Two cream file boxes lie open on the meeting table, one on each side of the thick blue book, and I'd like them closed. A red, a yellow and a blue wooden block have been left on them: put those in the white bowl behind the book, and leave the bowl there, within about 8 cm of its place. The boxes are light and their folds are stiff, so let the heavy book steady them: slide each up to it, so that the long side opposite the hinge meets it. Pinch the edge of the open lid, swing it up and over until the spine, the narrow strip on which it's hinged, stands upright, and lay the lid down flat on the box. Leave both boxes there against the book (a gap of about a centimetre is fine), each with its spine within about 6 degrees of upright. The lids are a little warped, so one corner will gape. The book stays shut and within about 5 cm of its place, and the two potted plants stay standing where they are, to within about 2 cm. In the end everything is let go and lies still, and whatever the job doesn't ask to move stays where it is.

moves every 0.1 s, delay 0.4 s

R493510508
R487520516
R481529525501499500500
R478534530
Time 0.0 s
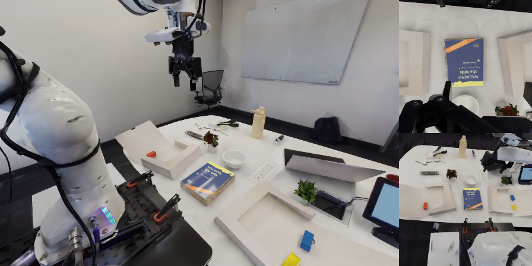C526 R487535399497600500432498573088e401456316

R477536531501500501496
R478535531501500501495
R478535531501500501495
R478534531
R478534531
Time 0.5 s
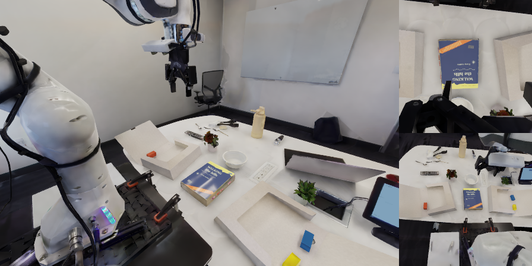C526 R482543405497600500430498572088e402455318

R478534531
R478535531502501501500
R478535531
R478535531501500501495
R478535531501500501495
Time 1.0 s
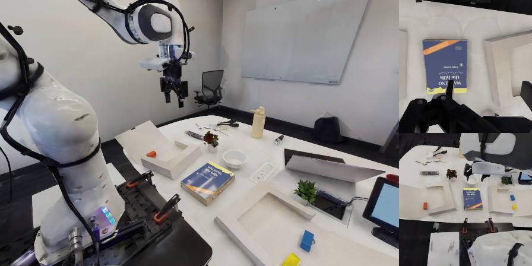C526 R473555415497600500429497570083e406453322

R478535532501501501495
R478536532
R478536532501501501500
R477536532
R477536533501500502500
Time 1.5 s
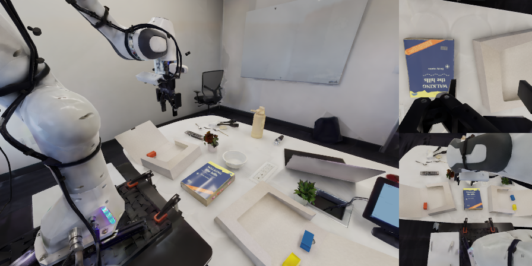C526 R465567425496600501428496569077e412451330

R477535534
R477535535501501502495
R478535536501501502495
R478535537501501502495
R479535537
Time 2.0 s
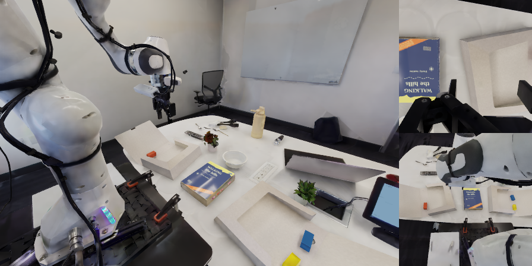C526 R457580434496600502427496568077e419450341

R479536537501500501500
R479536537
R479537536
R479537536500500501500
R478537537501499501495
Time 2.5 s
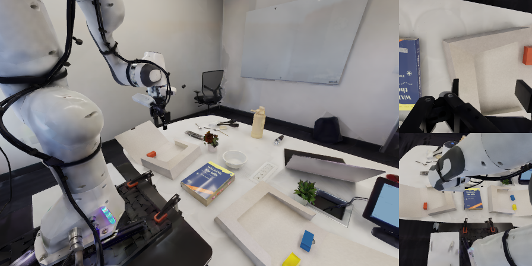C526 R448592444494600503427494568071e426452355

R479537537501499501495
R479537537501500501495
R481538536
R481538537
R481538537501500500500
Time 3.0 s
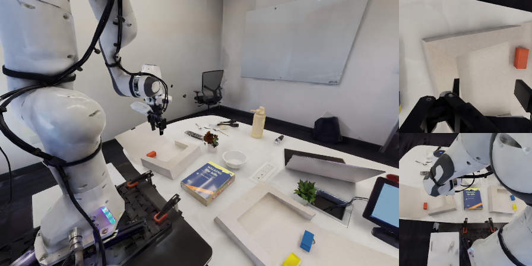C526 R439604454493600503425493566068e433458370

R481538537
R481538537
R481539537501500500495
R482539537501500500495
R483541536501500500495
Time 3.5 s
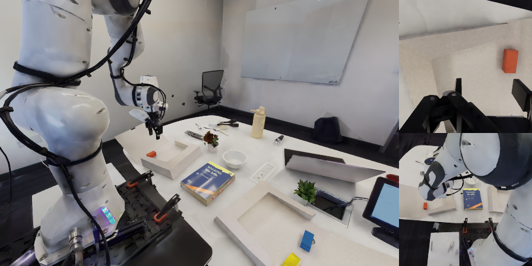C526 R430617465492600504425492565065e436467384

R484542535
R485544533502500499500
R486544530
R491534524
R493531521
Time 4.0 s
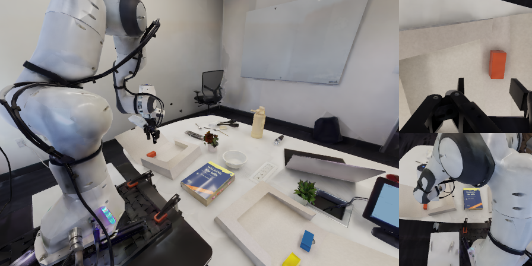C526 R422629474491600503424491564060e435478397

R496527519
R497525518
R498520515
R499518514
R499515512
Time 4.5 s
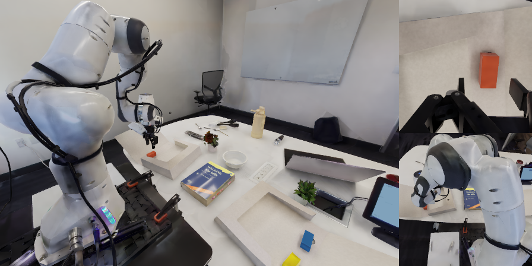C526 R417642481490599504424490564059e433489406

R500514512
R500513511
R500512510
R500511509
R500511509
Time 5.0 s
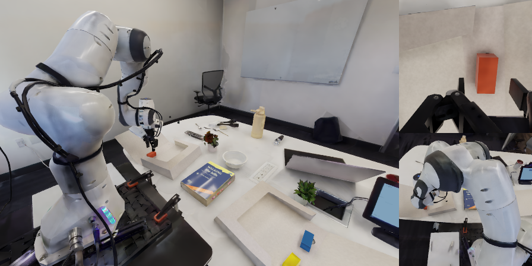C526 R415649483490599504424490564059e432495409

R500510509
R501507508
R502505508
R502503507
R503502507
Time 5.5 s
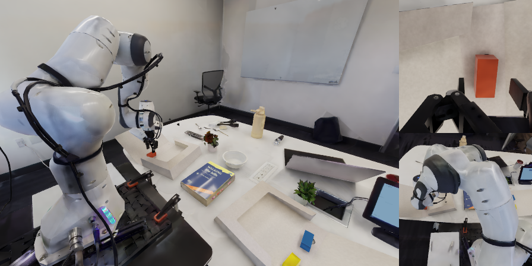C526 R414652484490599504424490564059e431499411

R502502506
R502502505
R501502503
R500501502
hold
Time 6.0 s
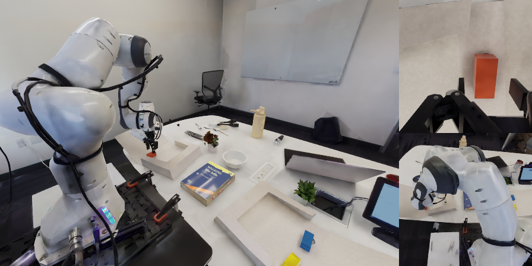C526 R414653485491599504424490564059e431500412

hold
hold
hold
R499507499500499501500
R498515500500498501500
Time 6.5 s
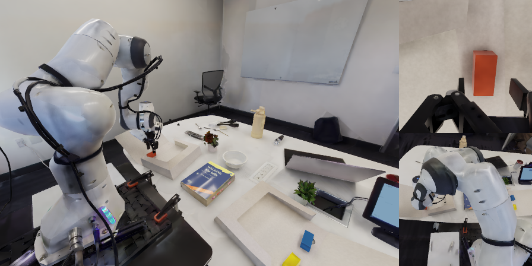C526 R415654487492600505424490564059e430501412

R497519500
R496521501
R497518502500497501500
R497514503
R498508503
R499504503
R499501502
hold
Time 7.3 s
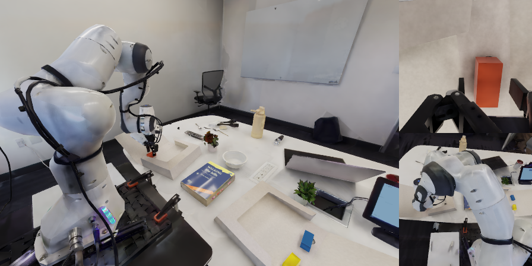C526 R414660486491600505424490564059e430505414

hold
hold
hold
hold
R499500500500500500460
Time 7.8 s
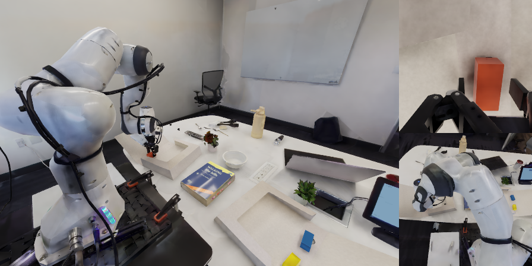C526 R414661487491599505423490564059e430507414

R499500500500500500460
R499500500500500501460
R499500500500500501460
R499500500500501501462
R499500500500501501470
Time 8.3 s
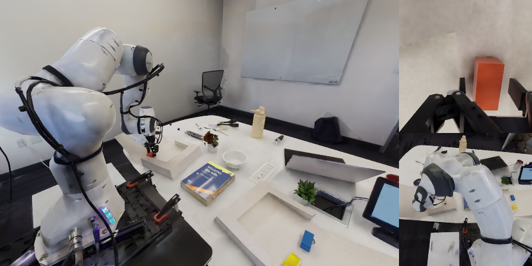C526 R414661487491599505422490562053e430507414

R502485499500501501471
R506471498500501500471
R512458496
R517447491499499500490
R525445484
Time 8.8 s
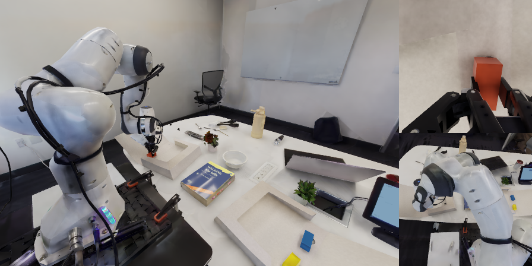C526 R414661487491599505422490562030e431506414

R531447477497497500490
R538456473496496499490
R542464471496495499490
R544474470496494499490
R545481471497493499490
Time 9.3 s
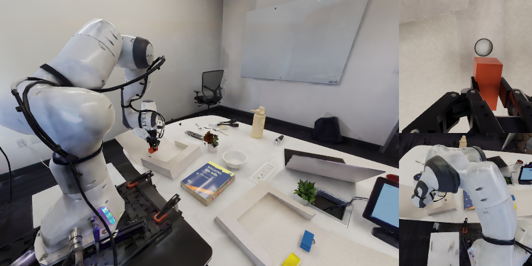C526 R418650490491599508422488561030e434500411

R545486472497493499490
R545489473497493498490
R545490474497492498490
R545490475497492498490
R545490475496492498490
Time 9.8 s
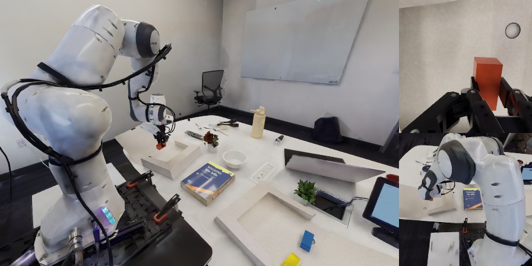C526 R435642485491599507419489557030e442492405

R545489476496492498490
R545489477497492498490
R545489478497492498490
R545490479497492498490
R546490480497492498490
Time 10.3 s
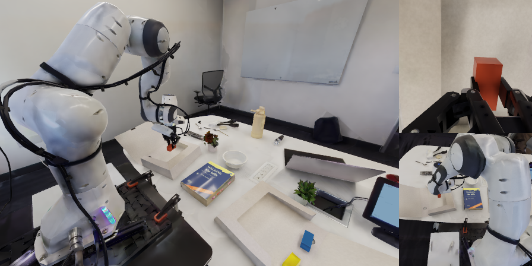C526 R453642480492599506414490551030e451491401

R546490481497492498490
R546491482497492498490
R546491483497492499490
R546493483497492499490
R546494485497492499490
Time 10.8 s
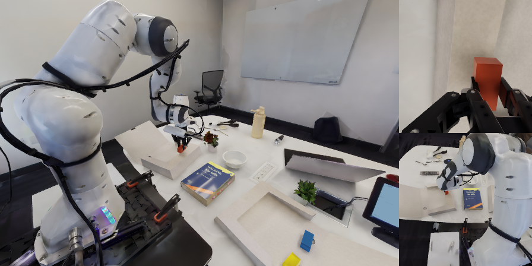C526 R470642474493600505410492543030e460491396

R547496486497492499490
R546498487497492499490
R547499489497492499490
R547500490498492499490
R547500491498492499490
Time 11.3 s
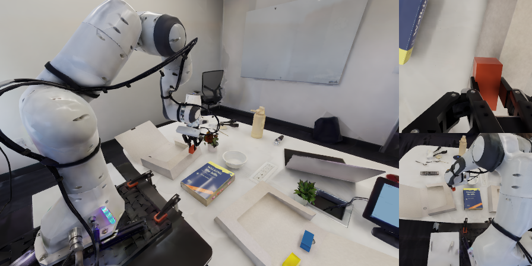C526 R490640468495600504407494535030e467491391

R548500492498492499490
R548500492497492499490
R549501494497492499490
R549501495497492499490
R549501497498492499490
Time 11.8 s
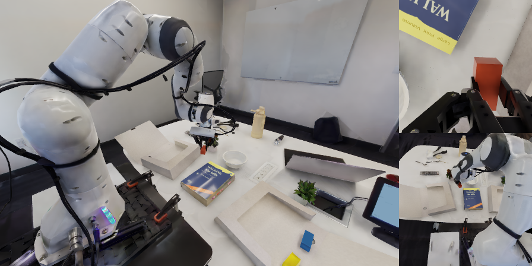C526 R506639465496600503404495528030e473493387

R549501497498492499490
R550501498498492499490
R551501499497492499490
R551501500497492499490
R552502501498492499490
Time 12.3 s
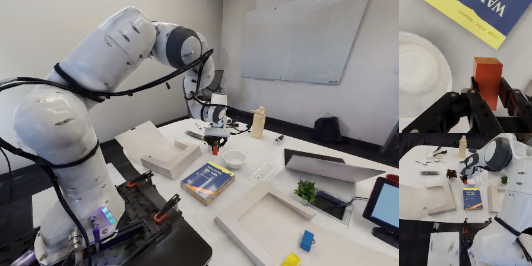C526 R524639463497600502402497519030e479499385

R551505501498492499490
R552508501498492499490
R544520501498493499490
R536531502498494499490
R523528503498496499490
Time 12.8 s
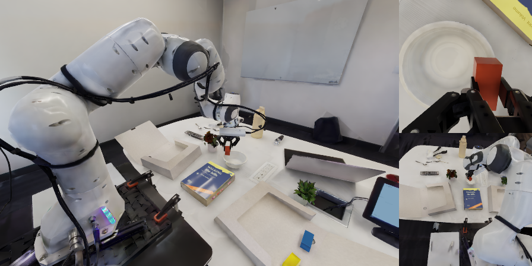C526 R542639462498600501401498510030e484507383

R514530503498498499490
R509527502
R506524502497499499490
R505516502497499499490
R505514502497499498490
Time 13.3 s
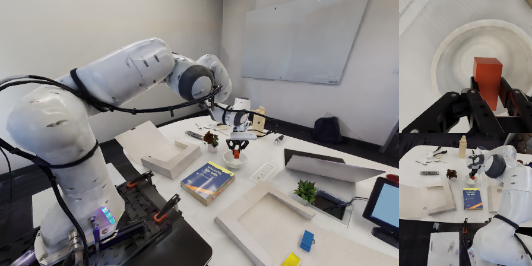C526 R555647462498600502400498504030e488520384

R506511501497499498490
R506510500497499498490
R506509499497499498490
R505508498497498498490
R505507498497498498490
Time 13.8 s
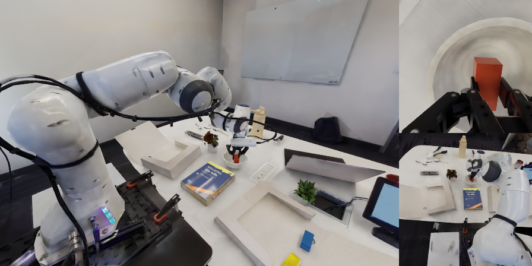C526 R555656462498600502400498504030e488530385

R505507499497499498490
R505506499497499498490
R505503499497499498490
R505501499497499498490
R505500498497499498490
